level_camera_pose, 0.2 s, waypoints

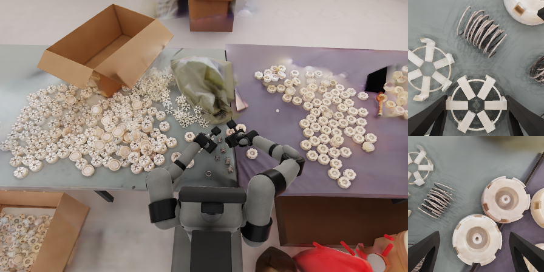R 165 1183 709, -32 82 47, 83 0 56, 73. L 41 1214 676, 31 91 28, 68 -1 -73, 59. Camera 1233, 0 85 52, 100 0 0
R541796427468582547583500556073 L510803419531591528568499427059

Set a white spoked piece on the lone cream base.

R541796427467582548582500557073 L511803419531591528569499427054
